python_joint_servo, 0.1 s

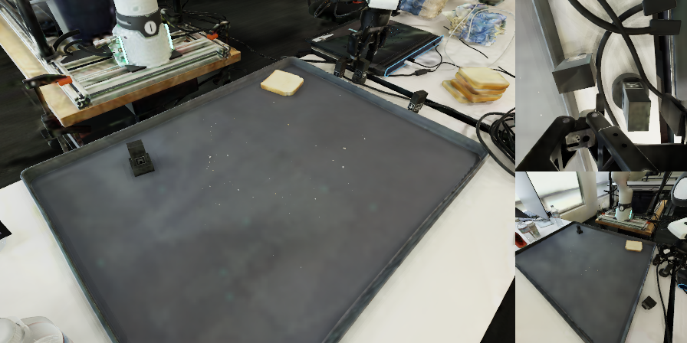R joints 34 35 10 -105 -11 139 60, 468 435 46, -2 -2 -100, 16 99 -2, 57. Camera 893 -380 466, -50 48 -72, 67 74 3
arm.servo_j([0.586, 0.617, 0.169, -1.839, -0.194, 2.434, 1.048])
arm.gripper.move(0.057)

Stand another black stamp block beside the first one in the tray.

arm.servo_j([0.592, 0.629, 0.160, -1.842, -0.203, 2.475, 1.055])
